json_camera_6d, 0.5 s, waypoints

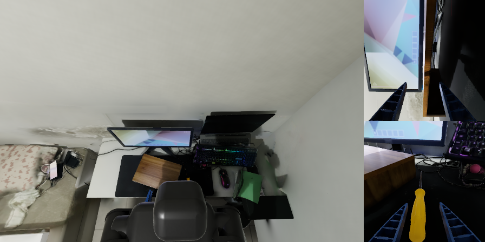R 79 481 1099, -31 -67 68, 95 -28 15, 51. L -216 492 1052, 13 -86 50, 4 50 86, 51. Camera 1239, 0 -49 -87
{"right": {"position": [0.079, 0.481, 1.099], "rotation": [-0.090, -0.687, -0.721, 0.947, -0.282, 0.151], "gripper": 0.051}, "left": {"position": [-0.216, 0.492, 1.052], "rotation": [0.991, 0.090, -0.095, 0.037, 0.505, 0.862], "gripper": 0.051}}

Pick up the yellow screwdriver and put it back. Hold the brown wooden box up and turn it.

{"right": {"position": [0.079, 0.481, 1.099], "rotation": [-0.090, -0.687, -0.721, 0.947, -0.283, 0.151], "gripper": 0.051}, "left": {"position": [-0.216, 0.499, 1.065], "rotation": [0.990, 0.120, -0.073, 0.005, 0.490, 0.872], "gripper": 0.051}}
